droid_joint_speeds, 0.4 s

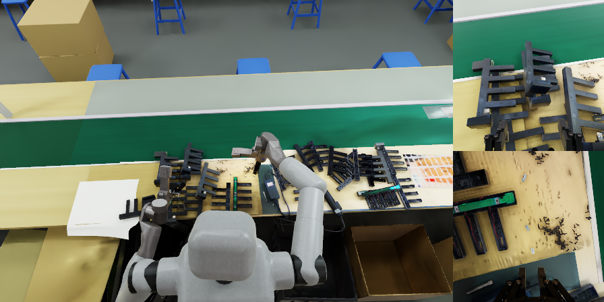R joints 83 19 -112 -45 34 33 59, 559 -172 76, 2 9 -100, 96 -27 0, 16. L joints 7 26 7 -126 -38 58 20, 466 231 176, 80 -12 -59, -15 -99 -1, 70. Camera -136 -14 1333, 55 -1 -83, -4 -100 -2

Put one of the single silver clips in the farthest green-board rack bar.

[-0.19, -0.22, -0.09, 0.38, -0.09, -0.36, 0.02, 0.77, 0.00, 0.00, 0.00, 0.00, 0.00, 0.00, 0.00, 0.00]
